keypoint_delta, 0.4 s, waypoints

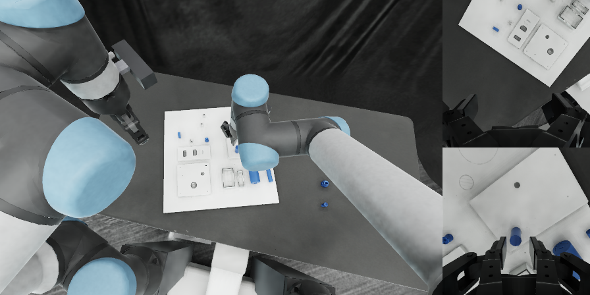R 60 671 283, -1 100 0, 87 0 -50, 28. L -198 435 228, -2 100 1, 65 2 -76, 85. Camera 758, 0 93 37, 100 0 0

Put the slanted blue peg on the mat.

R498537502495500501503500496 L500500500
